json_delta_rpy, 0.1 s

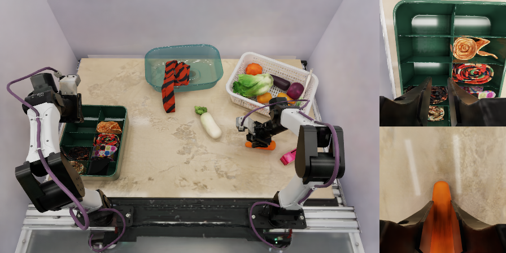R 291 -253 34, 5 50 -87, 99 -11 0, 25. L 314 412 178, 51 0 -86, 0 -100 0, 24. Camera -154 6 977, 48 0 -88, 1 -100 0

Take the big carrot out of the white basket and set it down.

{"right": {"grip": 0.15}, "left": {"grip": 0.29}}
